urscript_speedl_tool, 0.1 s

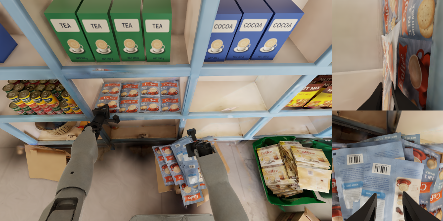R 159 891 344, -12 90 41, 96 -1 29, 31. L -334 789 552, 15 20 97, 0 98 -20, 11. Base. Camera 833, 1 83 56, 100 -2 0

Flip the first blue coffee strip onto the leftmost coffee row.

speedl(in_tool([0.077, 0.001, 0.127, -0.04, 0.04, 0.16]), a=5) # right
rq_move(166) # right
speedl(in_tool([0.004, -0.013, 0.003, -0.59, -0.02, -0.10]), a=5) # left
rq_move(199) # left
set_base([0.000, 0.000, 0.00])
